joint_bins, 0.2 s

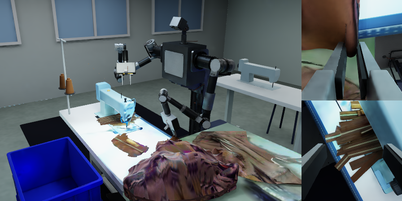R joints 150 -67 -108 -115 77 130 3, 372 -231 279, 17 34 -92, 88 -47 -1, 50. L joints -98 -92 122 -117 -17 142 -35, 307 302 40, -33 5 -94, -15 -99 0, 8. Camera 1343 1538 869, -53 -78 -34, -83 56 0

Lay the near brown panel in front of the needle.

128 128 128 128 128 128 128 153 126 108 162 141 137 115 98 0
